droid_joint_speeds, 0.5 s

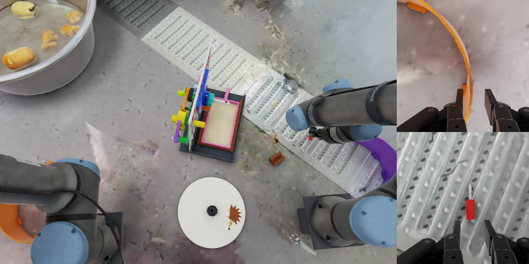R joints -70 -114 -134 -190 -80 220, 316 -454 72, 24 -10 -97, -37 -93 0, 28. L joints 0 -102 -142 -27 90 -93, 138 742 122, 0 0 -100, -4 100 0, 27. Camera 43 84 973, 34 -6 -94, -8 -100 3

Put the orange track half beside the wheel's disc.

[0.00, 0.00, 0.00, 0.00, 0.00, 0.00, 0.67, 0.00, -0.16, -0.03, 0.20, 0.00, 0.00, 0.70]
